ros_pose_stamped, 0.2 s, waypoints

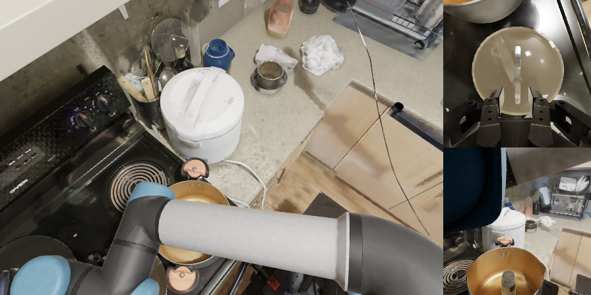R 465 386 151, 1 0 -100, -89 45 -1, 34. Camera 256 231 874, 30 -36 -88, -77 -64 0
pose: {position: {x: 0.4654, y: 0.3861, z: 0.1508}, orientation: {x: -0.523, y: 0.853, z: -0.002, w: 0.006}}
gripper: {position: 0.0344}

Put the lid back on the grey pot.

pose: {position: {x: 0.4658, y: 0.3898, z: 0.1419}, orientation: {x: -0.527, y: 0.850, z: -0.002, w: 0.002}}
gripper: {position: 0.0347}
